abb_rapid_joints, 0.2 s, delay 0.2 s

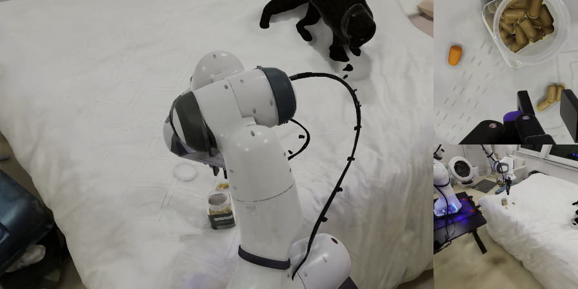R joints 10 28 -21 -122 3 150 38, 568 -135 158, 1 -14 -99, 76 64 -8, 27. Camera -607 420 1454, 67 -31 -68, -42 -91 0
MoveAbsJ [9.8,27.7,-21.1,-122.2,2.6,149.9,37.8], vmax, fine, tool0;
g_MoveTo 26.6;

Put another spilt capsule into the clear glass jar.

MoveAbsJ [4.2,39.1,-20.1,-107.2,12.7,143.0,47.6], vmax, fine, tool0;
g_MoveTo 26.7;
